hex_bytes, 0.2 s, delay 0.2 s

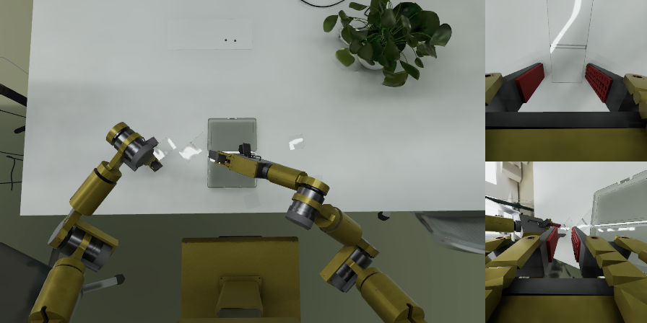R -72 1148 182, -68 67 31, 71 71 3, 21. L -305 1343 210, 1 100 0, 63 -1 -78, 62. Camera 1356, 0 99 14, 100 0 0

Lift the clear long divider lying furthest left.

800800800800800800BF98018147F5803803801430
